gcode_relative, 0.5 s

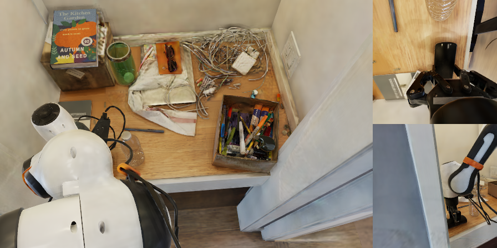R 559 230 24, 0 0 -100, -100 -1 0, 62. Camera 235 -110 943, 46 1 -89, 1 -100 0

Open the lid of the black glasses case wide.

G91 G1 X-3.6 Y-0.8 Z8.3 A0.3 B-13.1 C-0.1 S21.6
